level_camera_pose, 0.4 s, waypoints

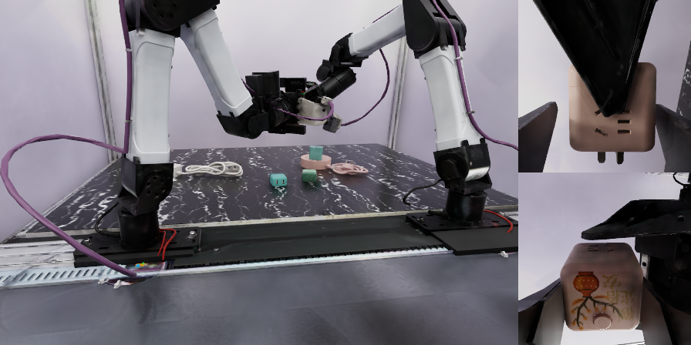R 84 63 842, -80 55 -25, 33 6 -94, 57. L 64 57 832, 44 -11 89, 5 99 10, 86. Camera 282, 0 30 95, 100 0 0
R521516460420555475533506406057 L516514458544489589505599510086

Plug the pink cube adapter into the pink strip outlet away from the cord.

R521515461420555476533507406017 L511515448543488590510599509059
